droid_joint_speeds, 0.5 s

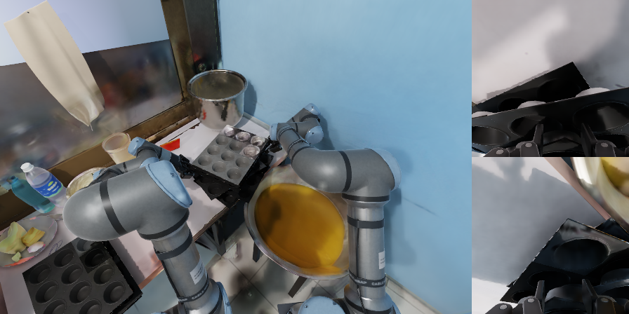R joints -92 -135 -69 -65 130 91, 761 -212 108, 3 64 -77, -100 6 1, 41. L joints -68 -115 -101 -63 51 -78, 638 160 111, 14 -62 -77, 98 22 -1, 40. Camera -61 -4 952, 68 -4 -73, -8 -100 -3

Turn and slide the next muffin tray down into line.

[0.01, 0.17, -0.38, 0.41, -0.02, 0.33, 0.54, 0.01, -0.15, 0.29, -0.33, 0.05, 0.30, 0.54]
